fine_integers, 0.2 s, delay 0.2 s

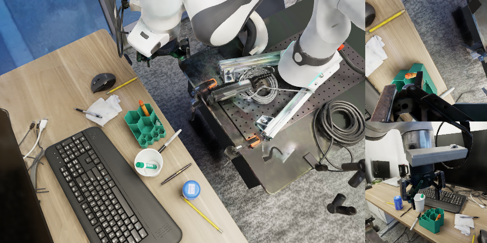R 451 -164 242, 0 -10 -99, -92 39 -4, 89. Camera 607 241 863, -17 -32 -93, -88 48 0
45079,-16407,24250,16989,-25713,1281,8860

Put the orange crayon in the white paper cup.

54181,-14492,17899,24119,-20018,58,8860
